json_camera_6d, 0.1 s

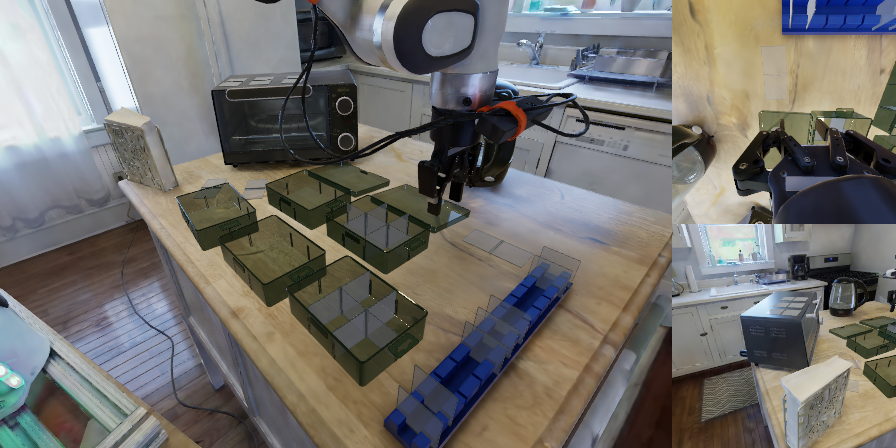R 189 -36 607, 5 83 55, -75 40 -53, 60. Camera 384, -4 -84 -54
{"arm": {"position": [0.189, -0.036, 0.607], "rotation": [0.660, 0.389, -0.642, -0.750, 0.397, -0.529], "gripper": 0.060}}

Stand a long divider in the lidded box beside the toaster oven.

{"arm": {"position": [0.231, -0.026, 0.607], "rotation": [0.679, 0.377, -0.629, -0.733, 0.391, -0.557], "gripper": 0.060}}
